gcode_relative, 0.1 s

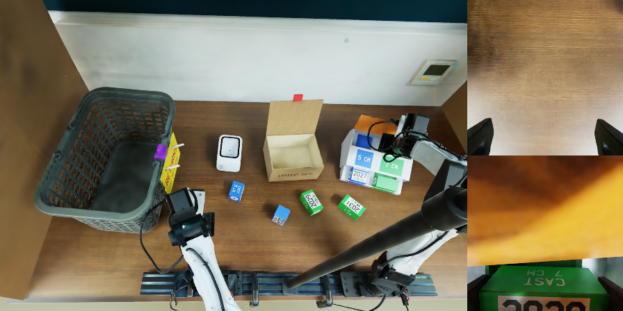R 460 -422 115, 53 -35 -77, -34 -92 19, 77. L 166 294 104, 42 1 -91, 2 -100 0, 75. Camera -119 211 940, 54 -3 -84, 0 -100 4

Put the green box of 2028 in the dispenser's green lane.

T1 G91 G1 X0.5 Y0.7 Z-1.0 A1.4 B-0.4 C0.4 S66.0
T2 G91 G1 X0.0 Y0.0 Z0.0 A0.0 B0.0 C0.0 S75.6
